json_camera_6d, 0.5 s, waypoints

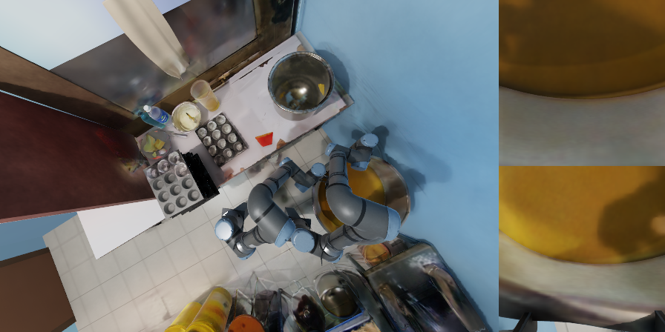R 676 -68 1227, 17 22 96, -96 26 11, 88. L 481 81 1270, 32 21 92, -47 88 -3, 88. Camera 1956, -13 -8 -99
{"right": {"position": [0.676, -0.068, 1.227], "rotation": [0.230, 0.940, -0.251, -0.959, 0.263, 0.107], "gripper": 0.088}, "left": {"position": [0.481, 0.081, 1.270], "rotation": [0.823, 0.420, -0.381, -0.467, 0.884, -0.034], "gripper": 0.088}}

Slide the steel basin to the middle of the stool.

{"right": {"position": [0.682, -0.070, 1.221], "rotation": [0.212, 0.945, -0.249, -0.963, 0.245, 0.109], "gripper": 0.088}, "left": {"position": [0.505, 0.072, 1.259], "rotation": [0.791, 0.454, -0.410, -0.501, 0.866, -0.007], "gripper": 0.088}}
